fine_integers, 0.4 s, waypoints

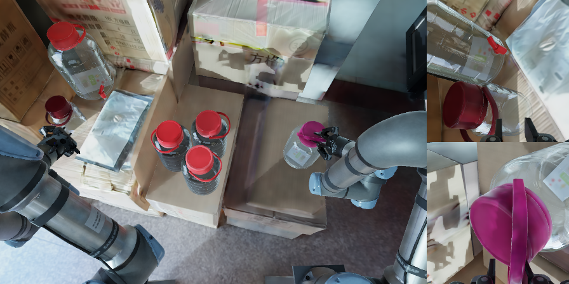R 556 -410 815, 67 37 -65, -73 16 -66, 29. L 565 570 908, 79 8 -61, -49 -53 -70, 28. Camera 60 6 1832, 43 0 -90, -3 -100 -2
55593,-40981,81493,-16127,16322,-2888,2863,56514,57041,90784,-21657,11457,-10058,2781

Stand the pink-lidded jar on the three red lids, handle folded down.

58176,-41650,82493,-16878,19801,2282,2915,56576,57032,90768,-21613,11498,-10082,2815
